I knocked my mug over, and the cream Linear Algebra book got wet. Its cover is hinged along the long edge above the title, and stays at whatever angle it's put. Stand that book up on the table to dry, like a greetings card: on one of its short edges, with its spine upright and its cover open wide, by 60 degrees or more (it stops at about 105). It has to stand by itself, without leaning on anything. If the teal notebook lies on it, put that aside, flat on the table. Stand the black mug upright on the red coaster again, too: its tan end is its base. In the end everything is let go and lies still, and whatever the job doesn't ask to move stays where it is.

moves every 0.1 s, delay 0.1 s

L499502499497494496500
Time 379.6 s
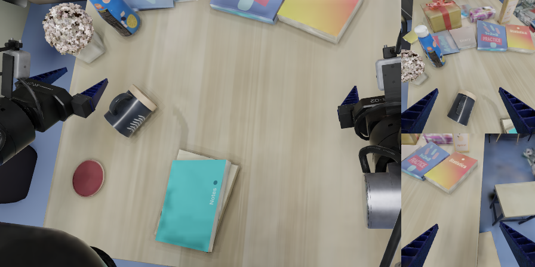C563 R514682323497558581600500504103e511647203 L382653335531558575592499462103e357640226

L497504499494488491500
L498503499493487490500
L497503499493487490500
L498503500494487490500
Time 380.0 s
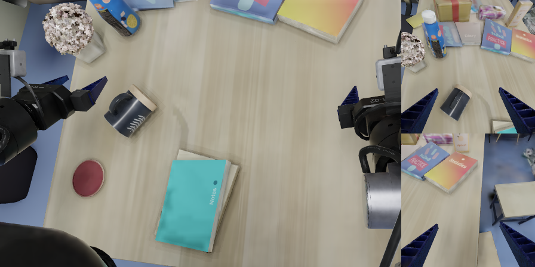C563 R514682323497558581600500504103e511647203 L380655335526562574597485479103e360641228

L498504499493486490500
L498504499493486490500
L498503500494487490500
L498504499494487489500
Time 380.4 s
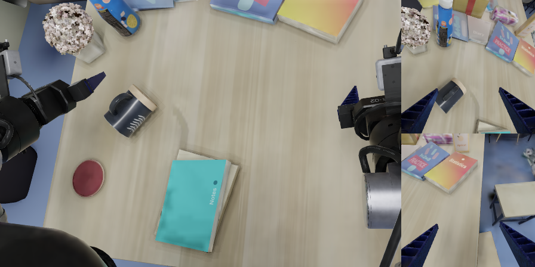C563 R514682323497558581600500504103e511647203 L379657334520566572595469502103e364643231

L497504499493486489500
L497505499492486490500
L497504499493487490500e496497507
L497505499493486490500e493496504
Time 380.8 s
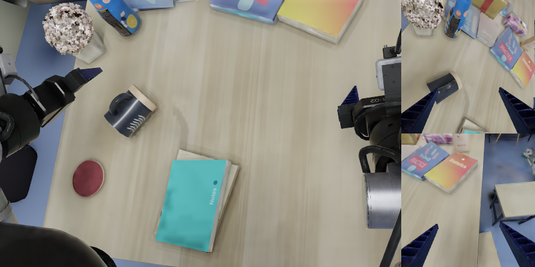C563 R514682323497558581600500504103e511647203 L378659334517571568586456525103e368644235

L496507498493487491500
L498506498493487490500
L497506498492486489500
L497506499493487490500e492495506
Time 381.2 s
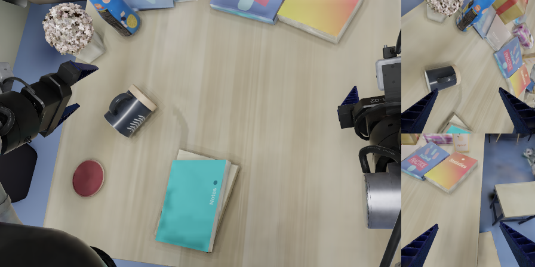C563 R514682323497558581600500504103e511647203 L377662333514576563571448547103e367643237

L496506499493486490500e488494503
L496508497492487490500
L498507498493487490500
L497506499493486490500
